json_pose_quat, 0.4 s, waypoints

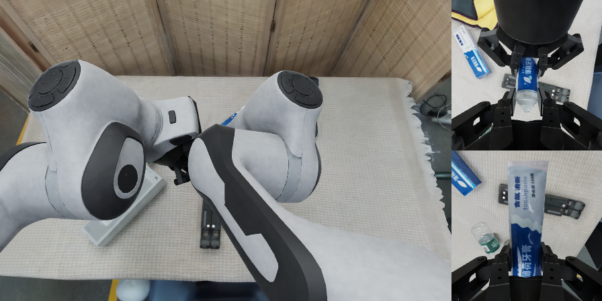R 452 -2 259, 0 36 -93, -99 -16 -6, 32. L 443 46 324, 9 -34 -93, -98 -20 -2, 29. Camera 235 -25 864, 39 1 -92, 0 -100 -1
{"right": {"position": [0.452, -0.002, 0.259], "rotation": [0.142, -0.751, 0.634, 0.118], "gripper": 0.032}, "left": {"position": [0.443, 0.046, 0.324], "rotation": [0.105, 0.760, -0.624, 0.147], "gripper": 0.029}}

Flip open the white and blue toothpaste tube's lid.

{"right": {"position": [0.455, -0.006, 0.261], "rotation": [0.132, -0.759, 0.632, 0.087], "gripper": 0.000}, "left": {"position": [0.444, 0.047, 0.328], "rotation": [0.098, 0.767, -0.622, 0.123], "gripper": 0.000}}
